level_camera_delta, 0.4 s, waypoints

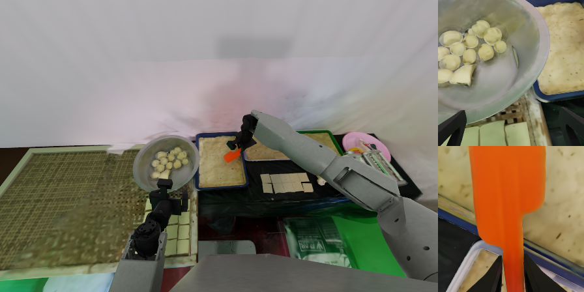R 134 680 435, -9 99 -8, -55 2 84, 21. L -168 597 179, 7 62 79, 100 0 -8, 89. Base. Head 0 56. Camera 785, 1 83 55, 100 -2 0

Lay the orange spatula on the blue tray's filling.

R417511485499482504495 L500500500500500500499 B500500500
